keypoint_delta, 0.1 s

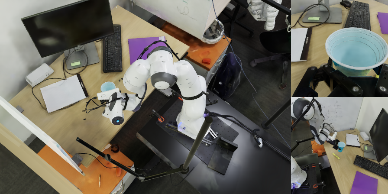R -240 1620 883, -25 50 83, 95 -1 30, 82. Camera 1733, 0 89 46, 100 0 0

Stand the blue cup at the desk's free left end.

R497492436460499453447502503
